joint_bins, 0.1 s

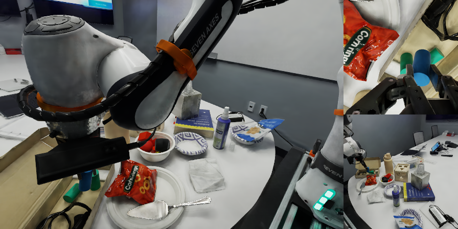R joints 30 31 22 -109 -41 139 93, 445 473 114, 26 -7 -96, 26 96 0, 29. Camera 75 565 446, 63 -65 -43, -70 -71 6

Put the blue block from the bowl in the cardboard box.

128 128 128 128 128 128 128 0
